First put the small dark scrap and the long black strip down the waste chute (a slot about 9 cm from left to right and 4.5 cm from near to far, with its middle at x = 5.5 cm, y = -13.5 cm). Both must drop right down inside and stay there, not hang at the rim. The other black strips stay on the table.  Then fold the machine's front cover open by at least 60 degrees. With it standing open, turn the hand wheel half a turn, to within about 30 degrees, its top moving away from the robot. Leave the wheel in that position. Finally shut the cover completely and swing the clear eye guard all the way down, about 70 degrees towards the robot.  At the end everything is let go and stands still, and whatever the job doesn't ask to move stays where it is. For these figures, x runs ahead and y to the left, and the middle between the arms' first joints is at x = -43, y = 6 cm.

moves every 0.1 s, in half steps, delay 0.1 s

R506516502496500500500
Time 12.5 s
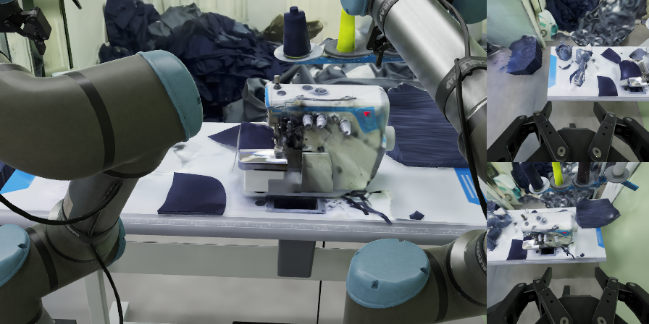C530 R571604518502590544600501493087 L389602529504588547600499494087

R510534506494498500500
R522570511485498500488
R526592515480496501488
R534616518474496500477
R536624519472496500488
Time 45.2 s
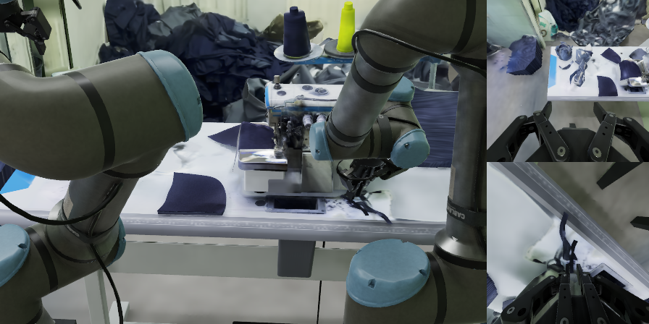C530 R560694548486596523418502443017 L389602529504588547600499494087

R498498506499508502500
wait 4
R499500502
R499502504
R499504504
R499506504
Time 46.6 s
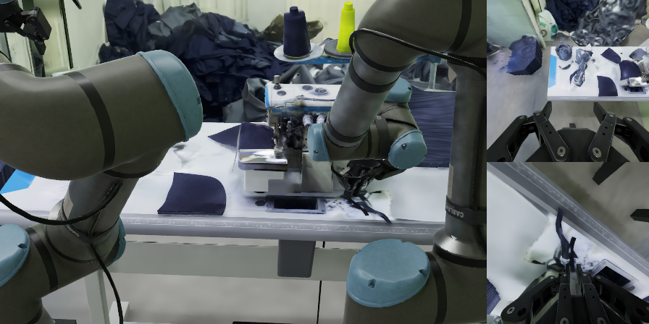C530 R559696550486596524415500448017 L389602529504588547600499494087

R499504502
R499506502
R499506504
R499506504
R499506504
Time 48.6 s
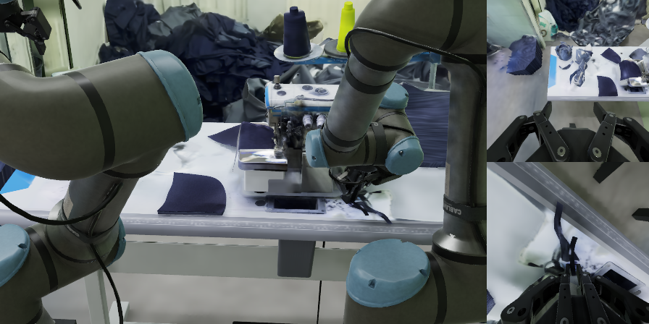C530 R559700551486596524415500448017 L389602529504588547600499494087

hold
hold
R501504498
R501506496
R503506499
R503502499
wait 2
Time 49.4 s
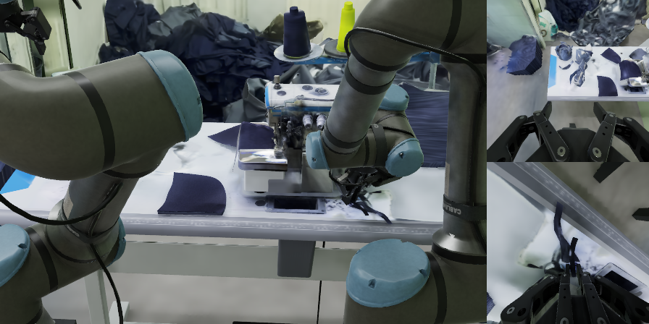C530 R559700551485596524415500448018 L389602529504588547600499494087

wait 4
R501502498498500499482
R501502498498500499482
R501502498498500499483
R499498497500500500490
R500498500500500500490
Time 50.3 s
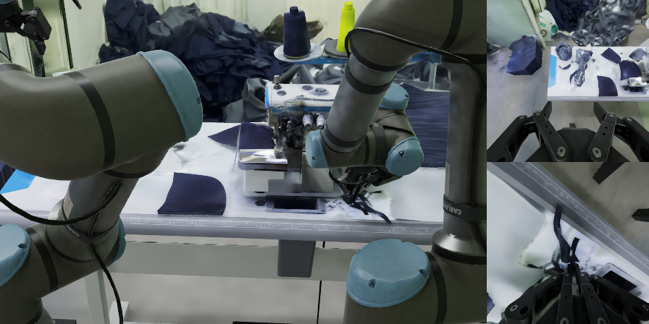C530 R559700551486596523415500448010 L389602529504588547600499494087

R501496498500500500490
hold
hold
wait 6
R499490497
R499478497
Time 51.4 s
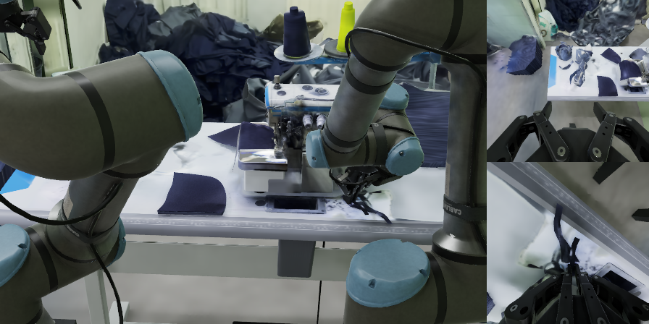C530 R559700551486596523415500448010 L389602529504588547600499494087

R500466489
R500462483
R500468478
R500476478
R499488487
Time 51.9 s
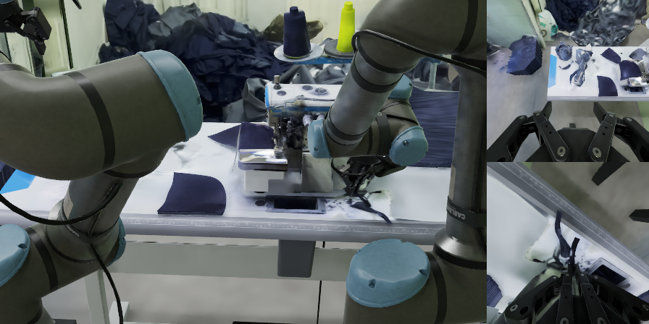C530 R559692548486596524415500448010 L389602529504588547600499494087

R500496494
hold
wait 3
R492500493503488488490
R486498488507476477490
R472492478515452457490
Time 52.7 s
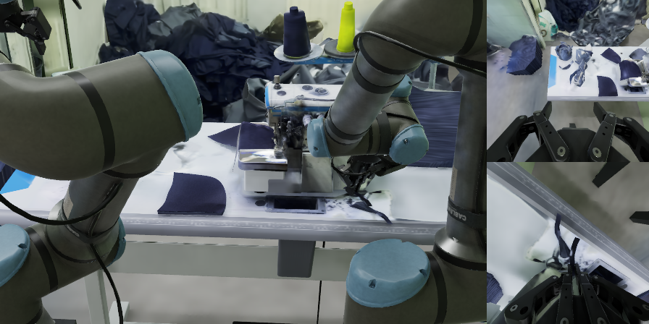C530 R559691546488596524417504444010 L389602529504588547600499494087

R465488475520438441490
R456484469524426430490
R454482469525424426490
R450484473525422426490
R445486482525422426490
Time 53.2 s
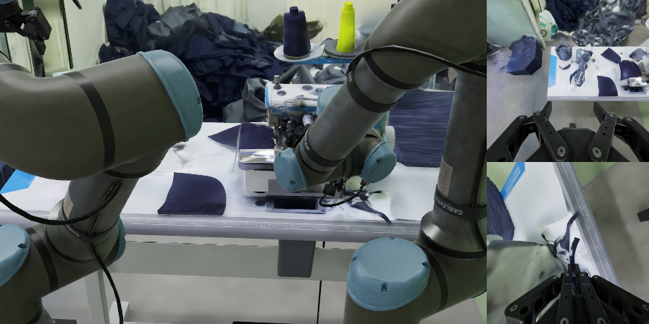C530 R550688540518589542467546417010 L389602529504588547600499494087

R435494502524422425490
R426502518524422424490
R425508532522428429490
R426508533523432434490
R443514529514452454490
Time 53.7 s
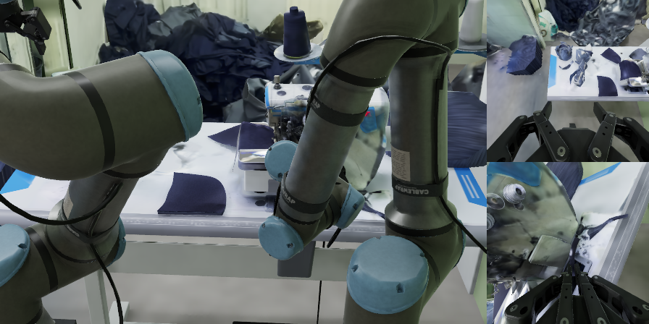C530 R534688543528562573548557433010 L389602529504588547600499494087

R457522521510468470490
R472528517504488489490
R477532514502494494490
R488520508
R494508504
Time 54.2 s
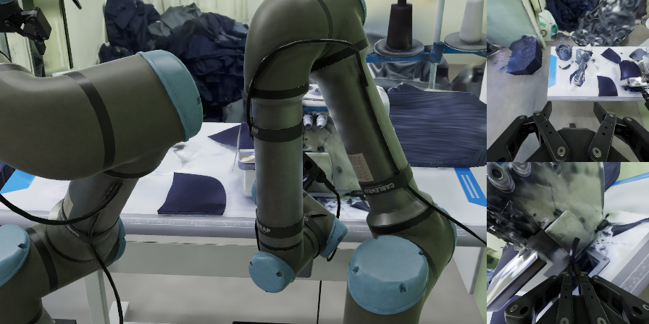C530 R526693548524553582569550448010 L389602529504588547600499494087

hold
hold
hold
hold
R500500500500500500518
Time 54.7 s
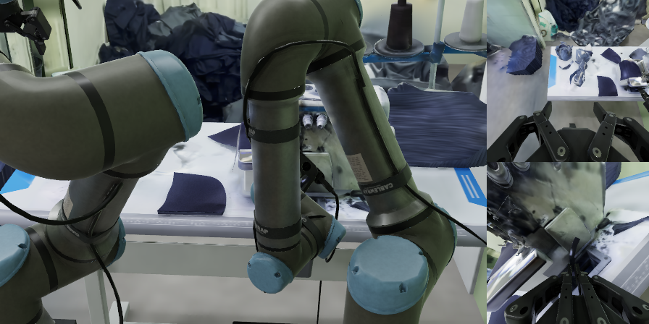C530 R526693548524553582569550448010 L389602529504588547600499494087

R500500500500500500518
R500500500500500500518
R500500500500500500509
hold
hold
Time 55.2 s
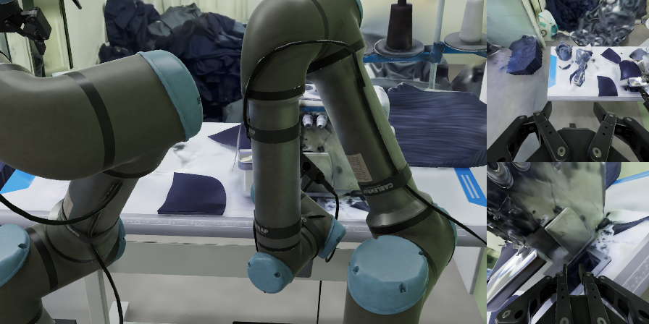C530 R526693548524553582569550448027 L389602529504588547600499494087

hold
hold
hold
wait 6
R500488489496494494500
R498478478492490488500
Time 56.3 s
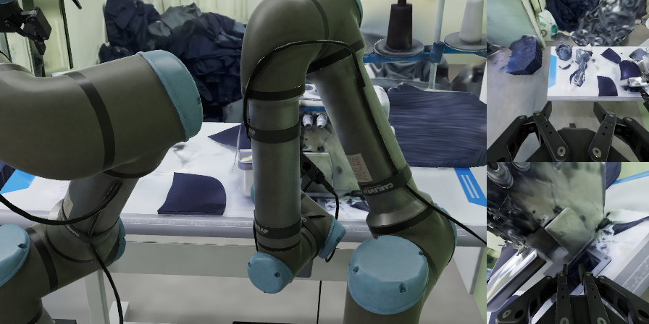C530 R526693548524553581569549448027 L389602529504588547600499494087

R509454463486474475519
R518442455483462467519
R538432464482450458540
R547434476483448456530
R550442505488454461532
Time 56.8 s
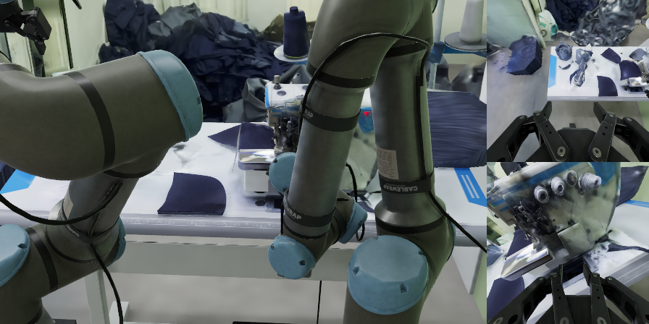C530 R530682540516558580590526464051 L389602529504588547600499494087

R543448526491460468522
R533456548496470477517
R528458554499474480507
R518470546500482485510
R516480535500486489500
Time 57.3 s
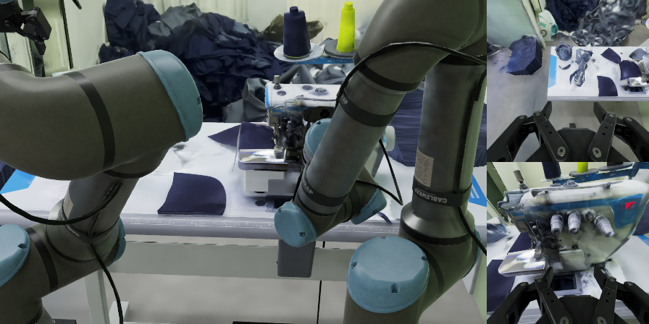C530 R538670549506559581600502491085 L389602529504588547600499494087

R508492516500492494500
R504496506
hold
hold
hold
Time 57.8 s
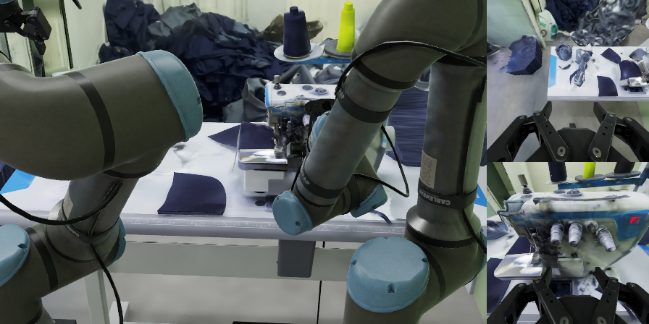C530 R539669551504559581600499495088 L389602529504588547600499494087

hold
R502508512
R502516522
R502522533
R502524533
R502522531
R502520527
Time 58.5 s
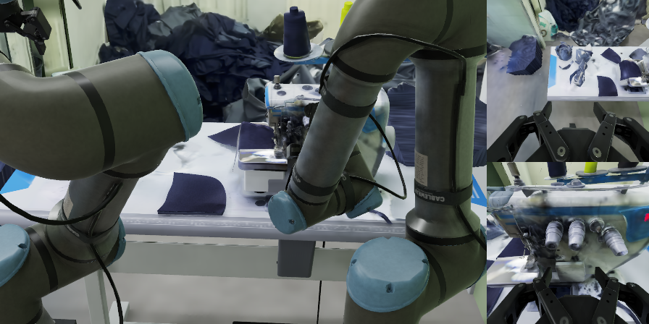C530 R540673557505559581600499495088 L389602529504588547600499494087

R502512516
R501504509
R499500502
hold
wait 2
R500498500500500500460
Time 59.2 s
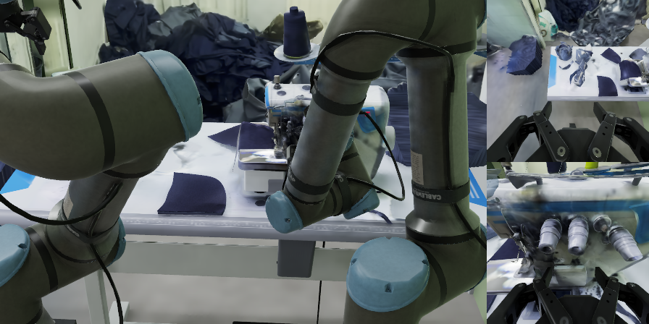C530 R540675559505559581600499495088 L389602529504588547600499494087

R500498500500500500460
R500498500500500500460
R502498501500502500460
R502498501500502500460
R502498501500502500460
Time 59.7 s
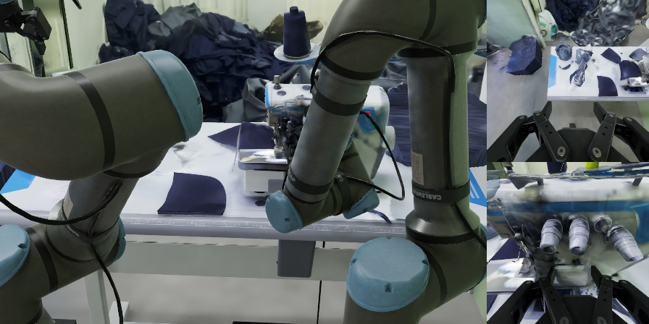C530 R540675559504559581600499495075 L389602529504588547600499494087

hold
hold
R501500492496500500490
R500500483493500501490
R499504471488500502490
R498504467488500502490
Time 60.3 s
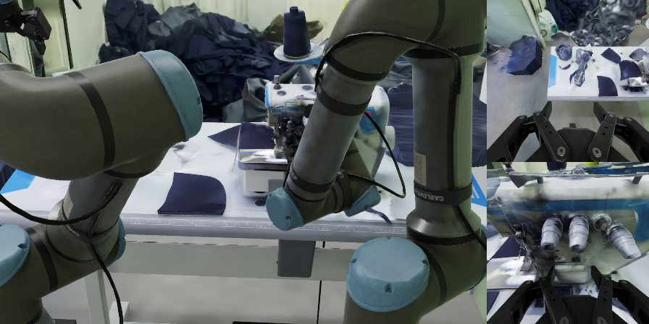C530 R539675556504562578600500495075 L389602529504588547600499494087

R498508462487500501490
R498510462487500501490
R500510468489500500490
R500510474489500500490
R500506485
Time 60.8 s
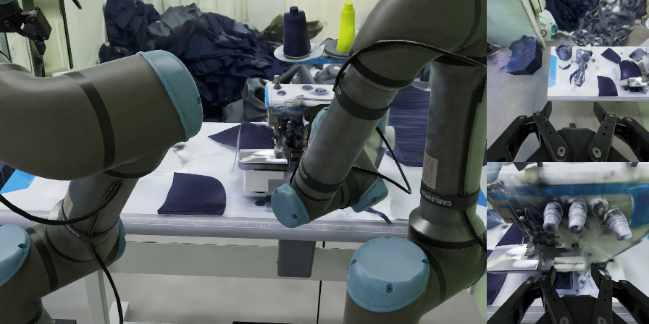C530 R539677549504569573600500495075 L389602529504588547600499494087

R500504494
hold
hold
hold
hold
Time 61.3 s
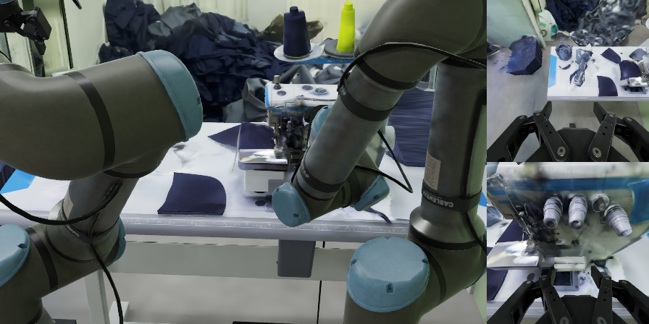C530 R539677548504570571600500495075 L389602529504588547600499494087

R501500498500500500514
R501498498500500500513
R500480496500500500513
R500460496500500500510
R498442506500500500485
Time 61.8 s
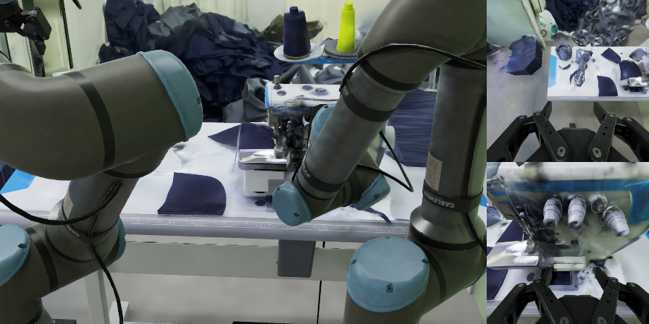C530 R539674547504570571600499495087 L389602529504588547600499494087

R500440515500500500485
R503458536500500500460
R504480549499500502466
R502514542499500502468
R502534522497500501483
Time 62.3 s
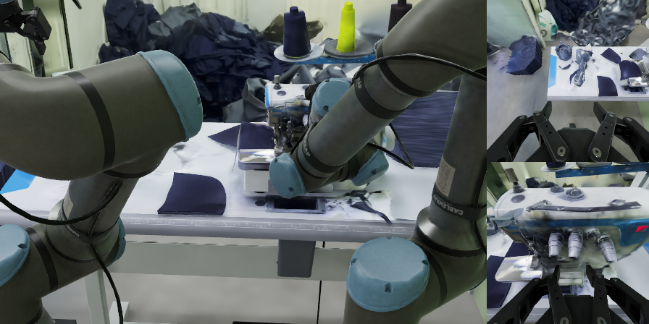C530 R540667554504570571600500494050 L389602529504588547600499494087

R499538491496500500500
R499528471491500501500
R496520457489500500500
R496520455487500501500
R496524455485500500500
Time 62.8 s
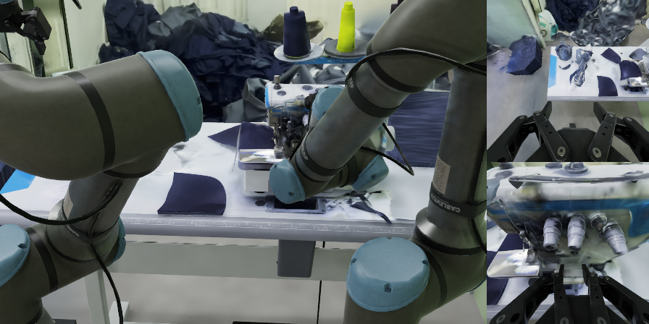C530 R539673551504574567600499494040 L389602529504588547600499494087

R498526456482500501500
R497530460478500502500
R496532462478500502500
R498532469480500503500
R498530473482500501500
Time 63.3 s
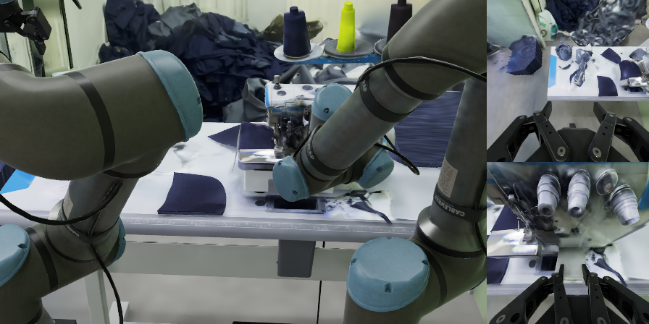C530 R539680541504584555600499494040 L389602529504588547600499494087

R500518485488500502500
R498506495
hold
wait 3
R509484495
R520470489
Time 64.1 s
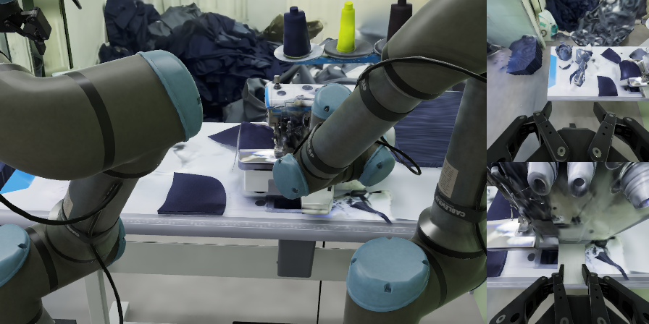C530 R539683539503587549600500494040 L389602529504588547600499494087

R551460471492500499500
R572466456485500500500
R606482439469502502500
R623500431458502502500
R640500447442506509513
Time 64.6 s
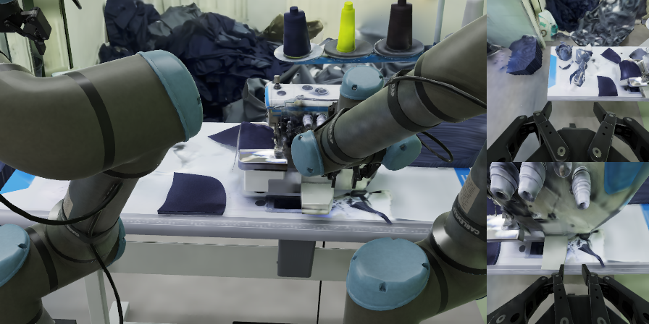C530 R554677530503593537600499494040 L389602529504588547600499494087

R640492464434508514513
R646478490424516523529
R645472498420518526518
R623472515427524531527
R598478520433528533515
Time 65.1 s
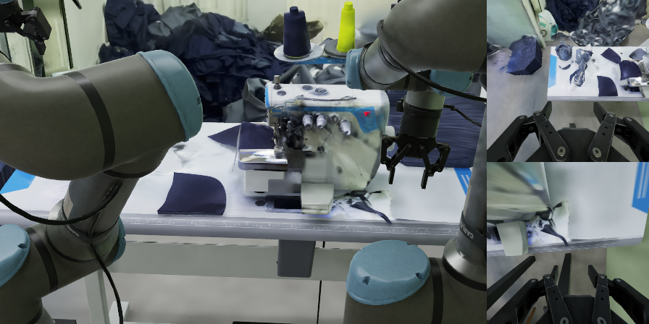C530 R589672525486596477597509480070 L389602529504588547600499494087

R561486531442538537511
R540490540448546539500
R517496548450554543500
R511498554450558544500
R505498556450560544500
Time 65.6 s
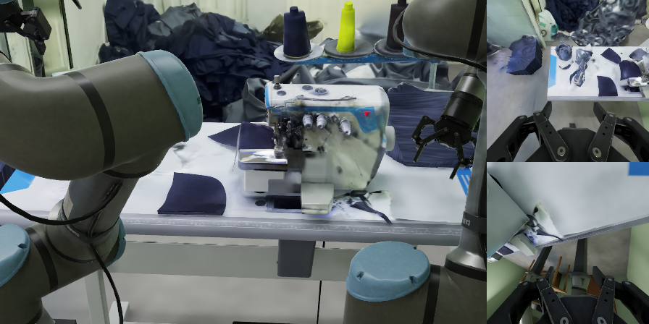C530 R598670534444569453577521440080 L389602529504588547600499494087

R507498557452560545500
R507496557452560543500
R508496559452560545500
R506496561450558543500
R507498563452558543500
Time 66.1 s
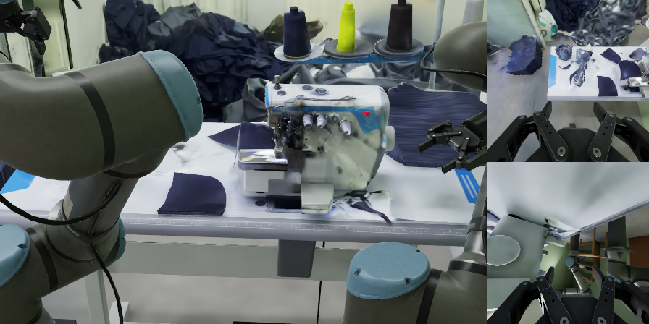C530 R600669548408526471532510406080 L389602529504588547600499494087

R498502575460552536500
R492506585466546530500
R478510603477534519500
R468514610482528512500
R461518601489516506500
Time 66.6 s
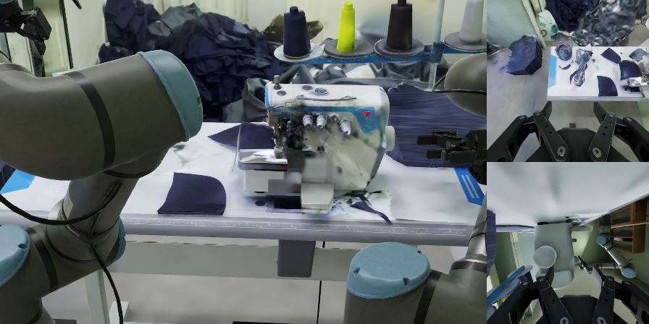C530 R598670565400502499501490400080 L389602529504588547600499494087

R461518581492510503500
R469516554
R474514539
R486508518
R493504508
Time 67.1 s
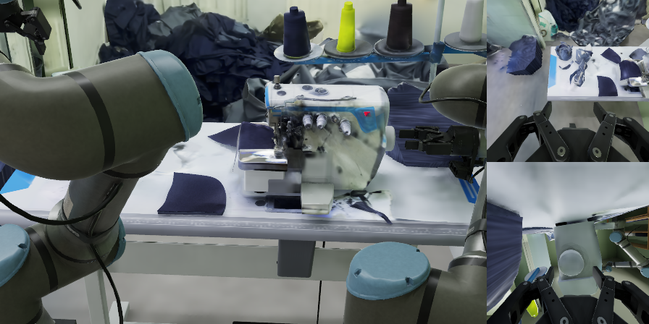C530 R590673581400500505495486401080 L389602529504588547600499494087

hold
hold
R482502501
R465502501
R455500504
R458496502
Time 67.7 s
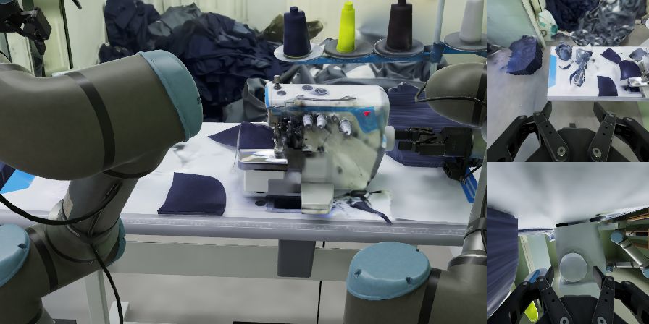C530 R586674581400500505495486401080 L389602529504588547600499494087

R475496503
R489496500
hold
hold
hold
R498498499502500501460
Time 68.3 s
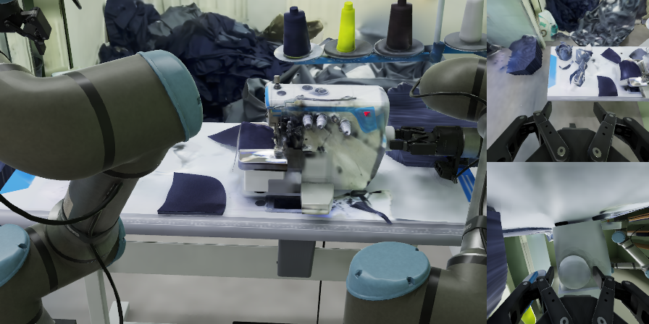C530 R582674582400500505495486401080 L389602529504588547600499494087

R498498499502500501460
R498498499500500500460
R499500502498500499460
R499502502500500500460
R499502502500502500460
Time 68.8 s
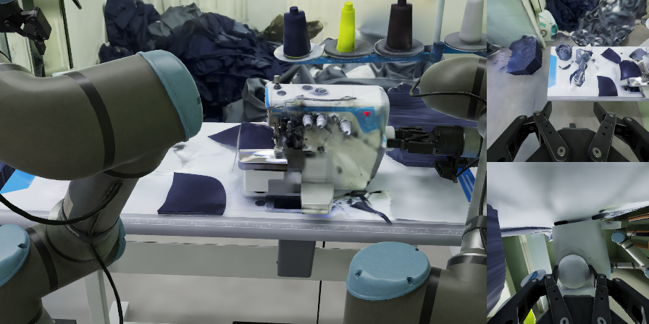C530 R582673581400500505495486401063 L389602529504588547600499494087

R499500502502502501460
hold
R499500502482500501490
R499502502462500502490
R499502502443500503490
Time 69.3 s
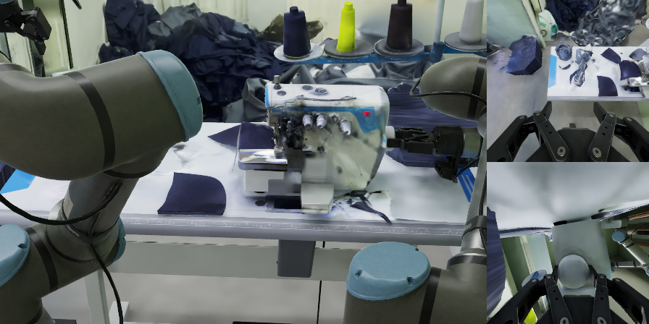C530 R582673581400499505495476403063 L389602529504588547600499494087

R499502502438500503490
R499502502429500504490
R499502502425500504490
R499502504419502504490
R499502504419502504490
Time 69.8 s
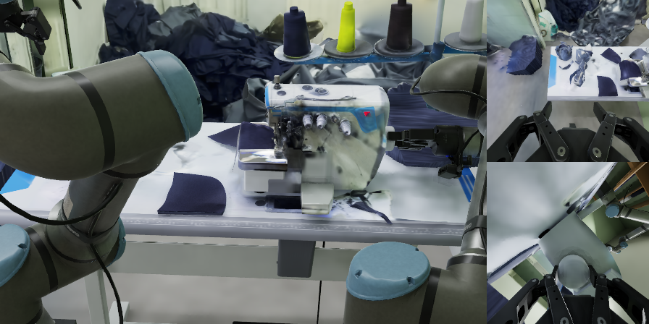C530 R582673581400500505497432427063 L389602529504588547600499494087

R499502504419502504490
R499502504421500505490
R499502504425500504490
R499502504429500504490
R500502504440502504490
